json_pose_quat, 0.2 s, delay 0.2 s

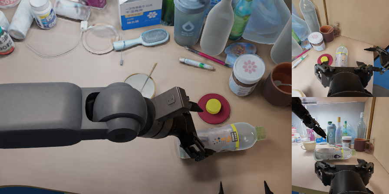R 325 -197 62, 96 17 -21, 17 -98 0, 103. L 412 -98 131, 23 -62 -75, -93 -37 2, 103. Camera 122 4 941, 40 7 -91, 16 -99 0
{"right": {"position": [0.325, -0.197, 0.062], "rotation": [0.056, -0.774, -0.068, -0.627], "gripper": 0.103}, "left": {"position": [0.412, -0.098, 0.131], "rotation": [0.208, 0.777, -0.519, 0.288], "gripper": 0.103}}

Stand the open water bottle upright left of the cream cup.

{"left": {"position": [0.432, -0.131, 0.120], "rotation": [0.144, 0.790, -0.557, 0.212]}}
